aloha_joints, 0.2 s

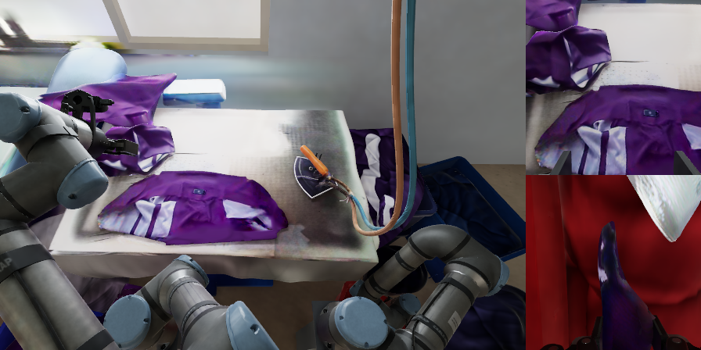R joints -141 -185 -118 32 90 68, 98 -620 -456, 0 0 -100, -88 48 0, 43. L joints -45 -52 -111 -86 70 42, 372 337 424, 48 -1 -88, -2 -100 0, 87. Camera -82 -28 992, 56 -2 -83, -1 -100 2
[-0.788, -0.909, -1.945, -1.497, 1.214, 0.731, 1.00, -2.454, -3.221, -2.053, 0.560, 1.572, 1.179, 0.49]

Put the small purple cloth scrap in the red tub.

[-0.788, -0.909, -1.945, -1.497, 1.214, 0.731, 1.00, -2.454, -3.230, -2.046, 0.562, 1.572, 1.179, 0.82]
